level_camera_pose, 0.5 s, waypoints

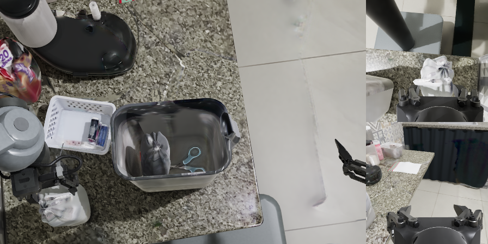R 331 1094 243, -33 54 77, 92 -2 40, 89. L -245 1147 127, 7 97 -23, -97 1 -25, 68. Camera 1337, 0 97 23, 100 0 0
R583774311467554577592498540089 L439787282507597477403501475068

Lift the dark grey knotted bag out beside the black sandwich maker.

L438775285507597477403501474071
